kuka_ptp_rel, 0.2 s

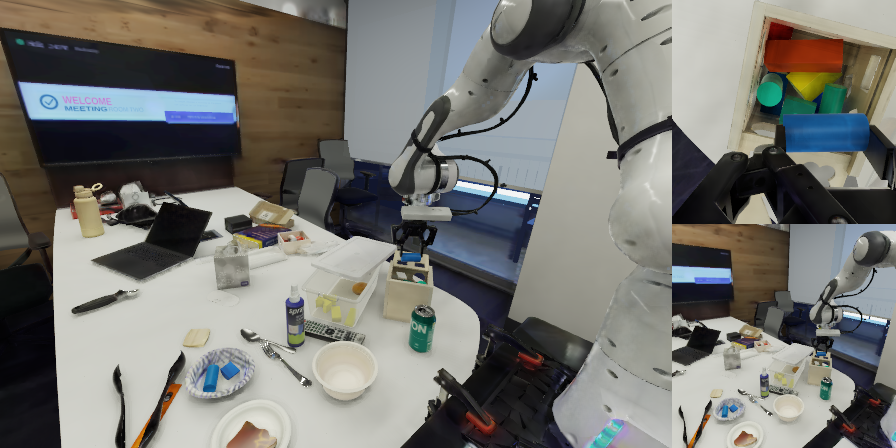R joints -20 31 -5 -117 3 147 14, 535 -250 202, -2 1 -100, 67 74 -1, 59. Camera 43 505 609, 71 -62 -34, -65 -76 3

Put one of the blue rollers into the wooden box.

PTP_REL {A1 0.11, A2 -0.04, A3 -0.09, A4 -0.09, A5 -0.02, A6 0.15, A7 0.04}
GRIP(19.3)
